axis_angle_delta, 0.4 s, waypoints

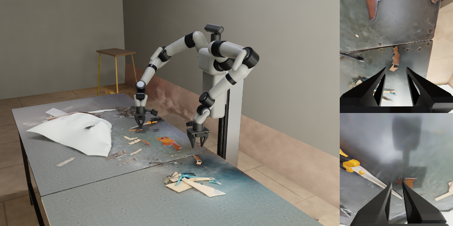R 416 -151 24, 0 -1 -100, 37 93 0, 25. L 243 342 76, 1 1 -100, -100 -2 -1, 47. Camera 907 1765 829, -32 -88 -34, -94 34 0

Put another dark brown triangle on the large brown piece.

right position: 0.3 0.1 -1.4; rotation: 0.21 0.12 -0.97 1.6; gripper: 2.4
left position: 0.0 0.0 0.0; gripper: 4.7
